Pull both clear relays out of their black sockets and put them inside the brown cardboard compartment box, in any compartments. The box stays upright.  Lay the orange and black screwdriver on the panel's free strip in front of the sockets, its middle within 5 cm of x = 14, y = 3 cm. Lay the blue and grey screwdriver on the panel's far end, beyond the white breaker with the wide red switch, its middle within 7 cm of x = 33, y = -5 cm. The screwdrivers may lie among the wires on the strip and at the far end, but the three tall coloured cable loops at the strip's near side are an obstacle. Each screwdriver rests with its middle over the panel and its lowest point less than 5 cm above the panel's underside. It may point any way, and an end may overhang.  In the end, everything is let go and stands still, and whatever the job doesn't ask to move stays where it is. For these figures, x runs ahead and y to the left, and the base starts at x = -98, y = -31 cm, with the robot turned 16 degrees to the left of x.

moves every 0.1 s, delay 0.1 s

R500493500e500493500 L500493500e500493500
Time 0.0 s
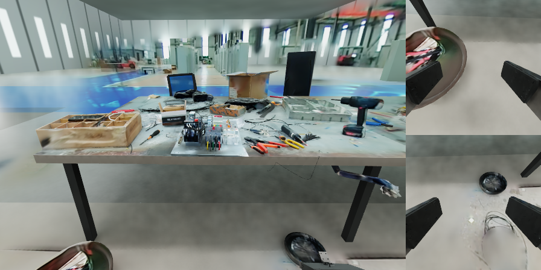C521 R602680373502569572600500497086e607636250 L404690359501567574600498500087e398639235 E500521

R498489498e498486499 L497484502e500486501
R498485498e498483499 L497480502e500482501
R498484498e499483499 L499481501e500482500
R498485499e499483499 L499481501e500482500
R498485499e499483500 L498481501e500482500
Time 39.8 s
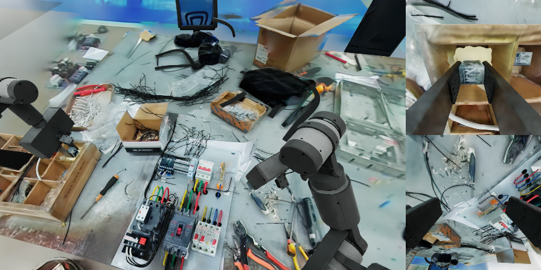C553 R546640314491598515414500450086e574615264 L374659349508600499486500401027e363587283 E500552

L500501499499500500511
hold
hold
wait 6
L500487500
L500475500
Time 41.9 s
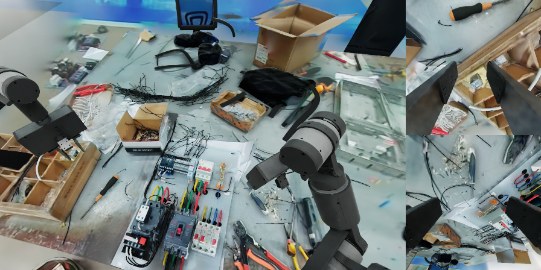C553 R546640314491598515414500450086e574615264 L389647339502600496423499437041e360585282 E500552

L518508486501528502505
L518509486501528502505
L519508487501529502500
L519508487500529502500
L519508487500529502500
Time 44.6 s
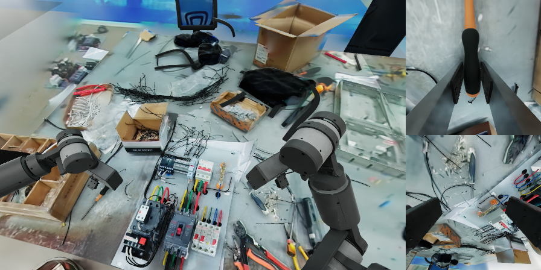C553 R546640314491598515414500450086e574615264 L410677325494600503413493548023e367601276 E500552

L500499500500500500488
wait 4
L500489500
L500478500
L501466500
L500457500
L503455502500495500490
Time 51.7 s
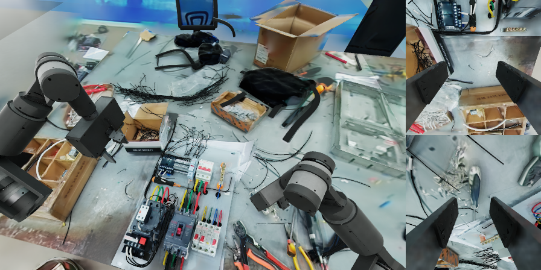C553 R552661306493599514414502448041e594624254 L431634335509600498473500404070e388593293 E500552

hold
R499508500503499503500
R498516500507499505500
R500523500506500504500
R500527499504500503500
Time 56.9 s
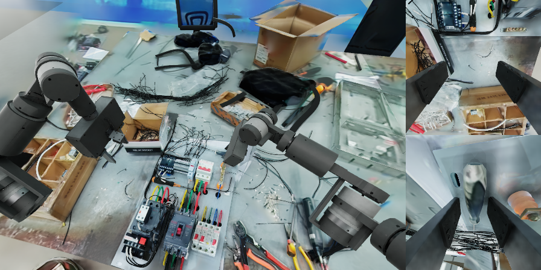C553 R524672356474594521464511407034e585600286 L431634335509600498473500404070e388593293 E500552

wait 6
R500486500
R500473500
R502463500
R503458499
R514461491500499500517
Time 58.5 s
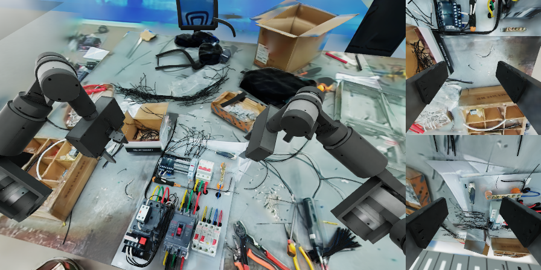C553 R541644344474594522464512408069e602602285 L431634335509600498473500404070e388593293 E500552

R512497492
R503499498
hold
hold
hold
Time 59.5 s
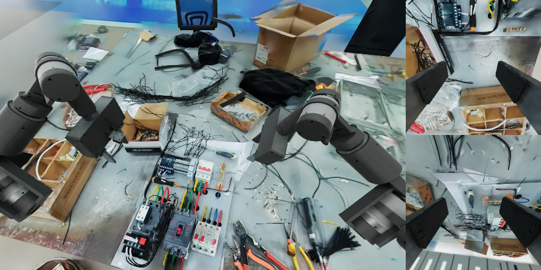C553 R544643342474594522464512407069e606603284 L431634335509600498473500404070e388593293 E500552

hold
hold
hold
hold
hold
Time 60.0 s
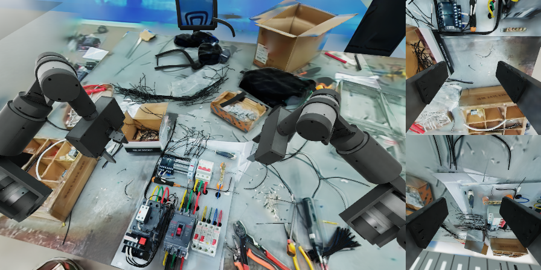C553 R544643342474594522464512407069e606603284 L431634335509600498473500404070e388593293 E500552

done
